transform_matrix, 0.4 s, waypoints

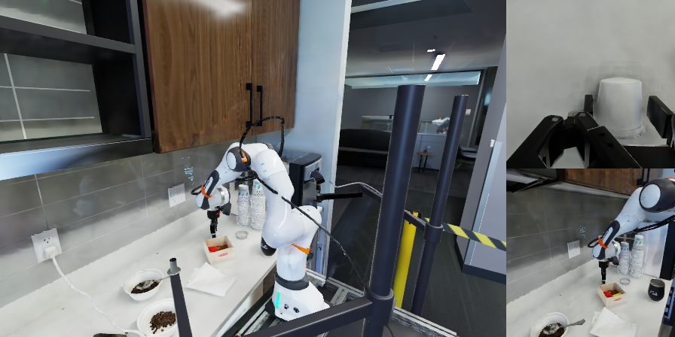R 600 -155 29, 0 0 -100, -64 77 0, 52. Camera -380 715 771, 60 -76 -25, -79 -62 0
matrix: -0.769 -0.640 -0.001 0.600 -0.640 0.769 -0.003 -0.155 0.003 -0.002 -1.000 0.029; gripper: 0.052

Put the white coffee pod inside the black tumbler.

matrix: -0.768 -0.640 0.000 0.600 -0.640 0.768 -0.004 -0.155 0.003 -0.003 -1.000 0.029; gripper: 0.000
